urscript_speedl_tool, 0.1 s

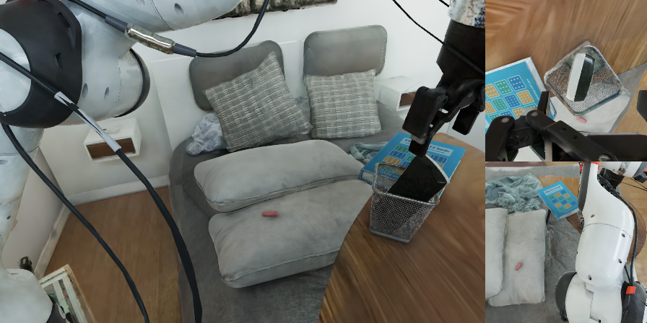R 270 214 377, 3 98 18, -89 11 -44, 87. Camera 391, -3 51 86, 100 7 0

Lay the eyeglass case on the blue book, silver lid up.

speedl(in_tool([0.002, 0.007, 0.092, -0.16, -0.04, 0.47]), a=5)
rq_move(36)
